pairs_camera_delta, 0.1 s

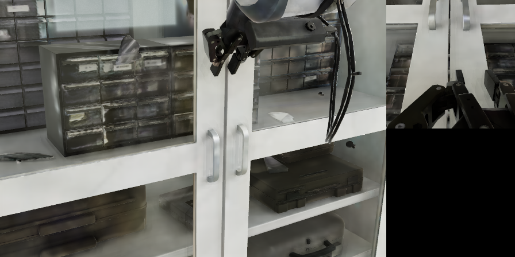R 57 -112 877, -28 59 76, -89 15 -44, 33. Camera 545, 0 -95 -31

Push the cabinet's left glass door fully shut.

position x=+33 y=+20 z=-54 rotation rx=-0.2 ry=-0.2 rz=+0.4 grip=+40
